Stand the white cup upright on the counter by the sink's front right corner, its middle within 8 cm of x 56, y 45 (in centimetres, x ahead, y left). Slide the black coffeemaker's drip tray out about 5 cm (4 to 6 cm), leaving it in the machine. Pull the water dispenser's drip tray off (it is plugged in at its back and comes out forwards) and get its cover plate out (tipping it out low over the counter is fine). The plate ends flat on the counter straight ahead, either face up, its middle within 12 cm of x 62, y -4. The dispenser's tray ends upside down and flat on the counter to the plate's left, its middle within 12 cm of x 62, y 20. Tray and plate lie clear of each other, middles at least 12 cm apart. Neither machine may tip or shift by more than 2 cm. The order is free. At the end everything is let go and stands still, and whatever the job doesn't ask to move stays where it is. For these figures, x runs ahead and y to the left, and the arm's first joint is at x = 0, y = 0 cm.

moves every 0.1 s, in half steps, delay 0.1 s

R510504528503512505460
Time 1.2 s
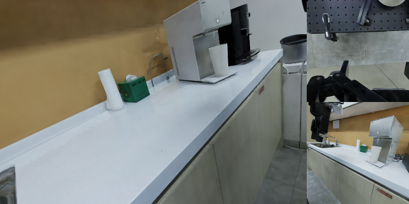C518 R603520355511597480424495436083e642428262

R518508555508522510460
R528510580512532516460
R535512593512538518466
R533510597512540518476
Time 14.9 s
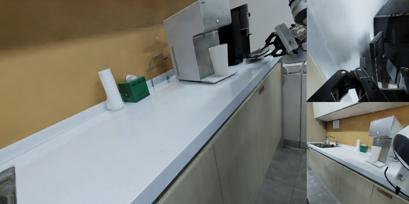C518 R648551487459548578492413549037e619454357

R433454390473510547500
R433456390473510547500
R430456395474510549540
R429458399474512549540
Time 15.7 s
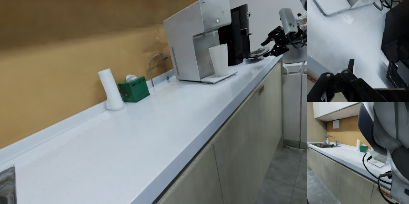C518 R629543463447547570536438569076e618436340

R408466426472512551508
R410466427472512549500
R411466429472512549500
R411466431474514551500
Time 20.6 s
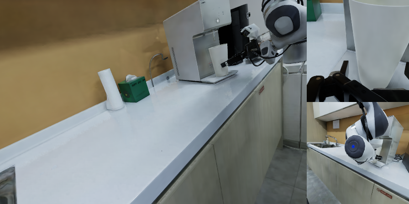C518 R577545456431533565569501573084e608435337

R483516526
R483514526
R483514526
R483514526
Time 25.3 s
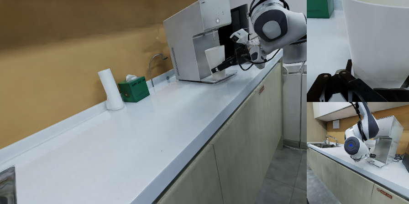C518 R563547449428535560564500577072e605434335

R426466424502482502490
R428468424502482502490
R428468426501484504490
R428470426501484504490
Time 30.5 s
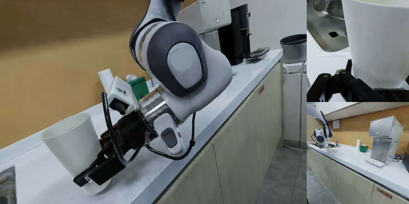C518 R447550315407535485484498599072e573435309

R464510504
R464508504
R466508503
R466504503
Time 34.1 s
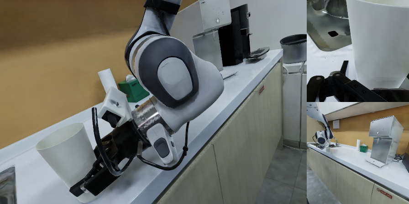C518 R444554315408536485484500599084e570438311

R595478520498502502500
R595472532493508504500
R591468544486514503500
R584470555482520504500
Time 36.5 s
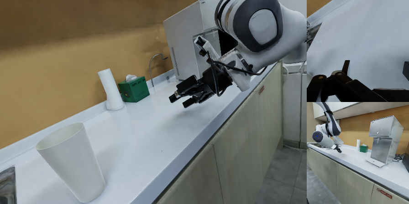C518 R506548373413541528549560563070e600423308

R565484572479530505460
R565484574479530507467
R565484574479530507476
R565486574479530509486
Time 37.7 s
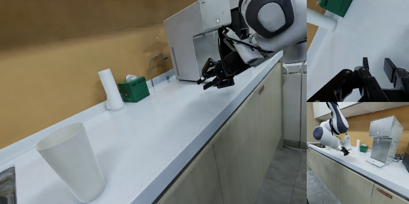C518 R536546403427546551558581511027e606422310

R558498590481534508500
R559504592481534508500
R559508594481534508500
R559510594481534508500
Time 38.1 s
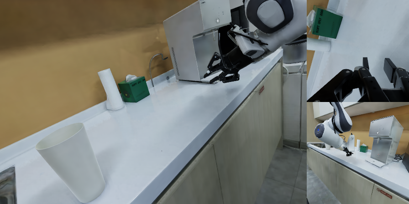C518 R545545412433547558554584495027e607423311

R561514593481534508500
R562516589481534508500
R566518586483532508500
R569522581485532507500
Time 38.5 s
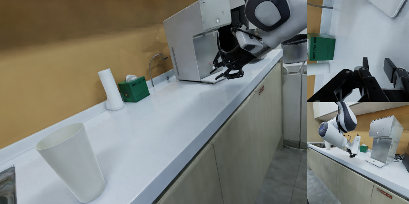C518 R556546424442550564546585475027e607424316

R570526579487532507500
R573530574489532506500
R575534572491532506500
R572534566493530506500
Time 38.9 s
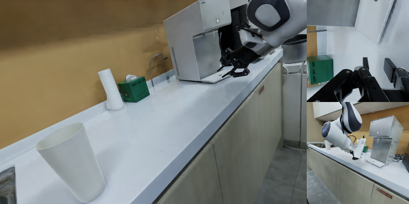C518 R567549432449552568537585463027e607426320

R567532561495526505500
R555528554497522505500
R536520543498516502500
R527516541500514502500
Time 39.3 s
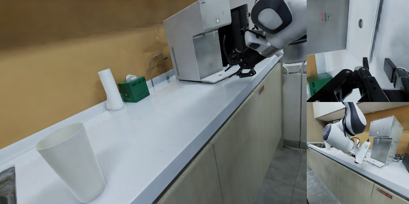C518 R577553436455553572530585456027e607427324

R523514538502512502500
R522514536502512502500
R524514536502510500500
R522512534502510500500
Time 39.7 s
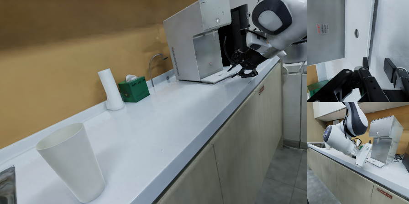C518 R579554438458554573527584454027e607428326

R520512535502510502500
R519510533502510502500
R519512533502508502500
R513508530502506500500
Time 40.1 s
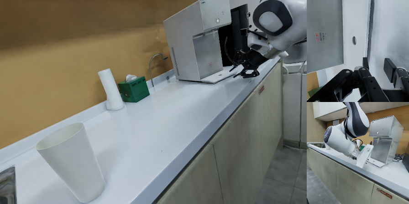C518 R583555440460554574525584452027e607429327

R508506529
R504506526
R503506524
R503506522
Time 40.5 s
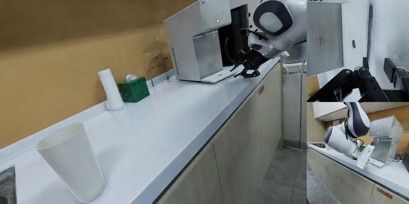C518 R583555440460554574524584452027e607429328

R503506522
R502506520
R503506514
R502504508
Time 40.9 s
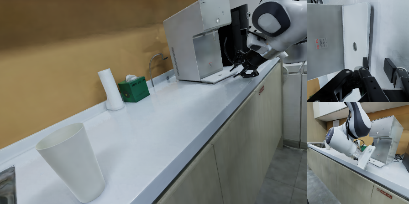C518 R583556442461553575523585452027e607430329

hold
hold
R500496498
R500496498
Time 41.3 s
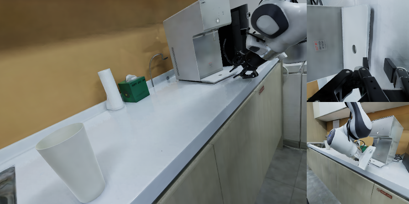C518 R584557443462553575524585452027e606430330

R500496498
R499496496
R499496496
R497496497
R497496497
R497496497
R497500503
R493502508
R492506512
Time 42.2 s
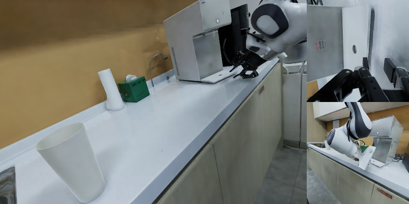C518 R584556444462553576524585453027e606430330

R492510518
R490516521
R489522525
R489526525
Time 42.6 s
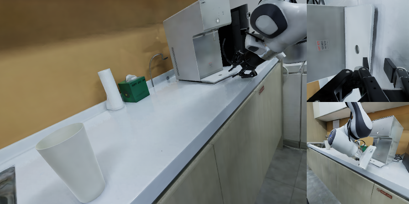C518 R583556445461552576524585453027e606431331

R489526527
R489524527
R488520529
R486518530
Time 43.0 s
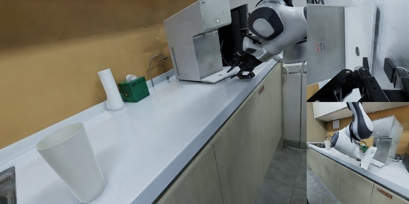C518 R582557447461552576524585454027e605432333

R486516530
R486516528
R488518527
R487518525
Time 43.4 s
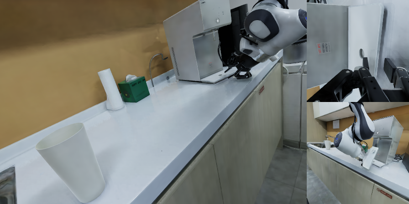C518 R580557451461551576524586455027e604434335

R489518525
R490520521494504501500
R492520520494504501500
R490518521494504501500
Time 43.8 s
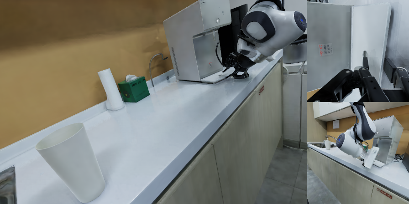C518 R579558454461551577524586456027e603435336

R490516519494502499500
R491514516494502499500
R493514514494502501500
R492512512494502501500
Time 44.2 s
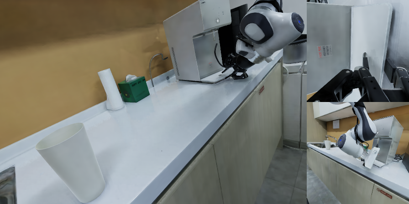C518 R579558455461551577525586455027e603436337

R494512510494502501500
R493510508
R495508505
R497506503
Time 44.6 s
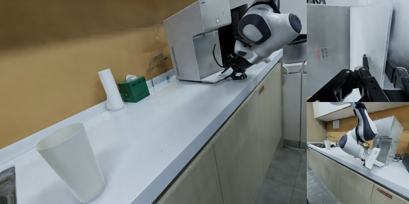C518 R578559456462552576524585453027e602437338

R498504498
R498504498
R498504498
R498504498
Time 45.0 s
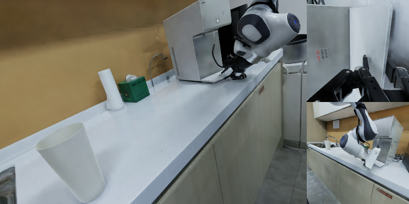C518 R578559456462553576524585453027e602437338

R498504498
R498504498
R498504498
R498504498
R498504498
R498504498
R498502500500500500473
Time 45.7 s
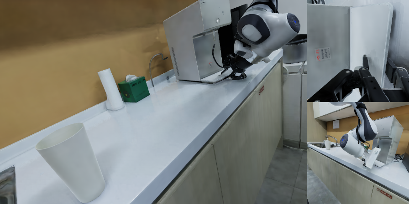C518 R578559456462553576524585453027e602437339

R498502502500500500473
R499498504500500500477
R499496504500500500481
R499496504500500500481
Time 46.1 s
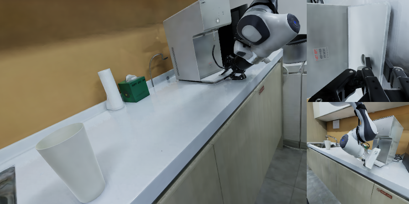C518 R578560456462553576524585453020e602437339

R499496504500500500481
R499496504
R499496504
R499496504
R499496504
R499496504
R499496504
R499496504
R499496504
R499496504
R503494495
R509492486
R513490477
R517488468
R522486458
R524482450
R522468442502500502490
R521456436505500503490
R518444431507500503490
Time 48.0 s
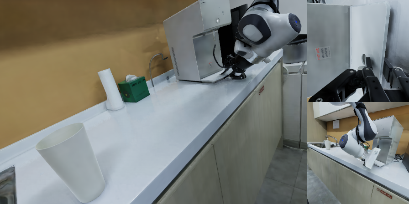C518 R578558455460552576523586454018e603436337

R517434427509500504483
R517422429511500504484
R513412438515500505485
R514426450515500503486
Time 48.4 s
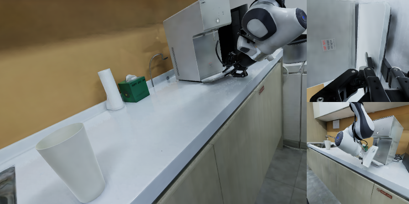C518 R577553450459550576521587455013e604432333

R516442462513502501488
R518456469510502500489
R518462478510502500489
R519462482510502500490
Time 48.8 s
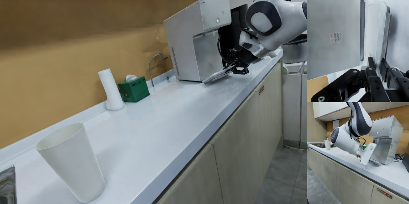C518 R577551447458549577521587456011e606430329

R519460484510502500490
R517462486510504498490
R512464489508502498490
R507472492506502499490
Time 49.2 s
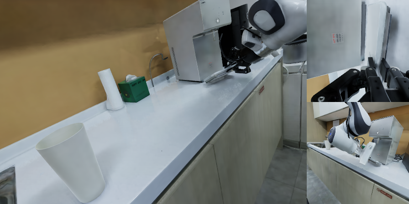C518 R579548445459546579521589459011e607428326

R502482498
R500494502
R501504504
R499508506
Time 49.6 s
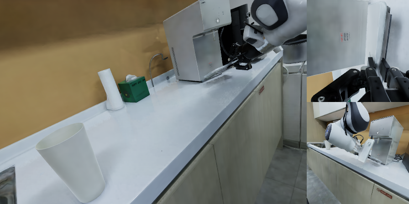C518 R579545444459545580521589460011e608427323

R499508506
R499508506
R499508506
R499508506
R499508506
R497506507
R497504507
R497502507
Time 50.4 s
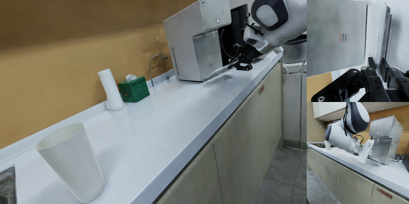C518 R579546444459545579521589460011e608427324

R497500505
R498500502
hold
hold
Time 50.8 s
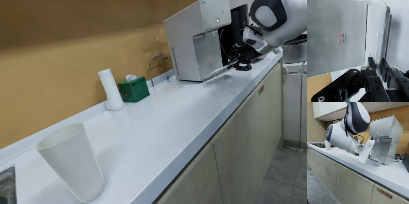C518 R579546445459545579521589460011e608427325

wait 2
R498490490507488492490
R496480480515478482490
R496472470521468473490
R495466460524462470490
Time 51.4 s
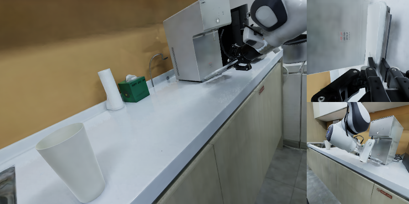C518 R579545445457545579530589466011e608427324

R496460452524460470490
R499454447526458470490
R498454443526458470490
R497454441527458472490
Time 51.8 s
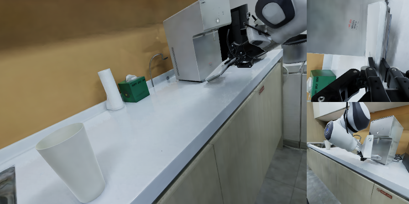C518 R577542442450543575549585484011e610426321

R494456442529458471490
R492460442529460473490
R490462443529460473490
R488466443529458475490
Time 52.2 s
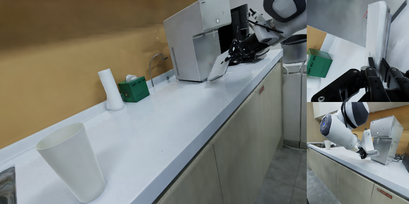C518 R576537438442542570563577506011e612424317

R488466443529458475490
R486468444530458477490
R486470444530458477490
R484472444530458477490
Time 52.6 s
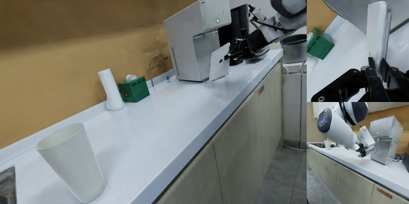C518 R573534433435540564569566530011e614423314

R482474445532458479490
R480476447532460479490
R480478447532460479490
R480480447533460481490
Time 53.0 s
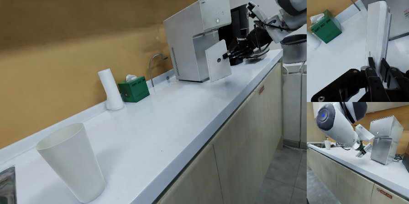C518 R570532429428539557569550553011e615422312

R478480447533460481490
R479482449533460481490
R479484449535460482490
R477484450535462482490
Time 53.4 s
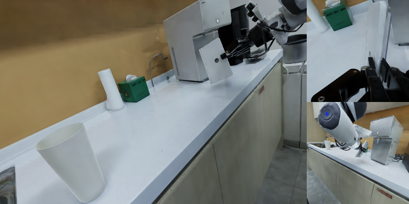C518 R566531426422539550562531572011e615422311

R477486452535462484490
R475488452535462482490
R473490453537462484490
R473492453537464484490
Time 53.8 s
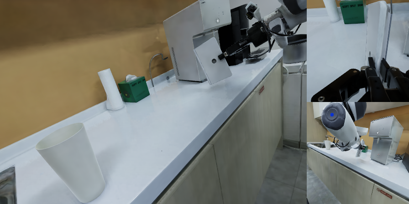C518 R562530422418537543549510586011e615422311

R470494455537464484490
R467498454537464484490
R464502455537464484490
R462504457537464484490
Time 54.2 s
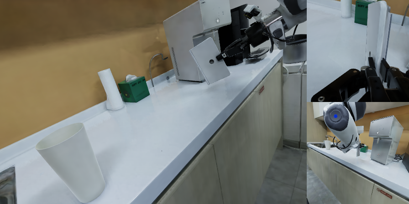C518 R559529420415536538537490592011e615422311

R462508457539464483490
R461512461539464483490
R461516463539466483490
R462520465539466483490
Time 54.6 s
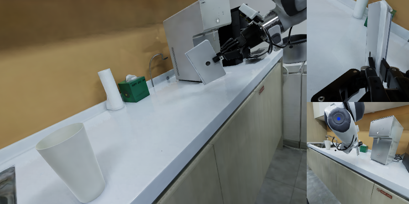C518 R554529416413536532521467592011e615422311

R462522467540466485490
R461522470542468485490
R461526474542468485490
R460526476542470487490
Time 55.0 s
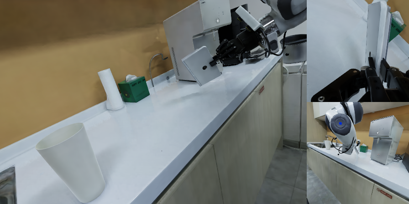C518 R548532412411537527502444583011e613423313

R461528480542470487490
R461528482543472489490
R462530484545472488490
R462532486545474490490
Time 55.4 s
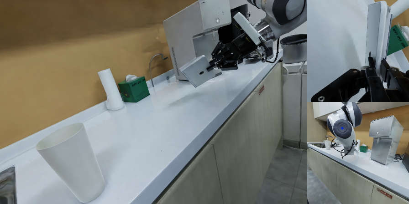C518 R544535410410537523488428569011e611423315

R464536485545474490490
R464538487545474490490
R467542489545474490490
R467544489545476490490
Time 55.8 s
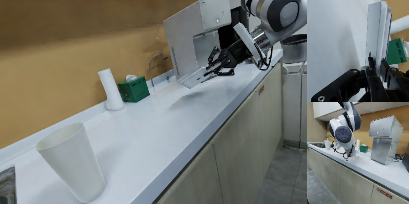C518 R539540408409537521475414544011e608425319

R469546488545476490490
R471546488543478491490
R477536491531482493490
R482532492525486494490
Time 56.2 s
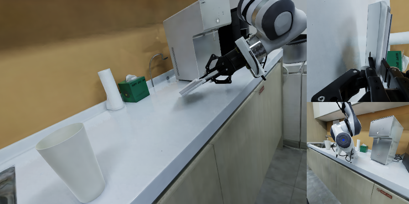C518 R535547407409537519467408521011e606427323

R484526493521488495490
R484524493518490496490
R486520493514490497490
R489520494508494498490
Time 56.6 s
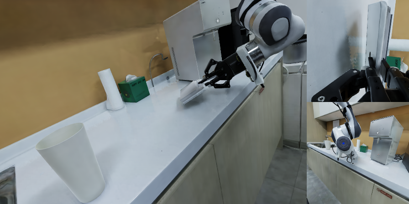C518 R534550406409538519464407509011e604429326

R491522496
R493522495
R494520493
R494514493
